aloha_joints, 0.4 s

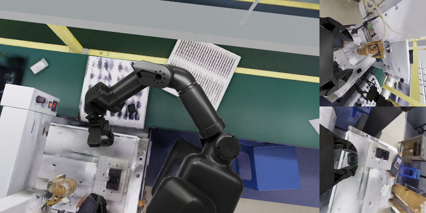R joints 78 -148 -58 -89 -47 1 55, 423 -18 65, -28 49 -83, 86 51 1, 45. L joints 4 48 21 -154 127 62 79, 358 211 208, 79 -17 -60, -19 -98 2, 94. Camera 193 -147 1158, 7 -14 -99, -89 -45 0
[0.063, 0.831, 0.359, -2.694, 2.218, 1.086, 1.372, 1.00, 1.356, -2.586, -1.017, -1.555, -0.821, 0.017, 0.964, 0.48]

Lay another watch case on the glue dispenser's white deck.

[0.063, 0.831, 0.359, -2.694, 2.218, 1.086, 1.372, 1.00, 1.380, -2.620, -1.017, -1.559, -0.823, 0.037, 0.934, 0.30]
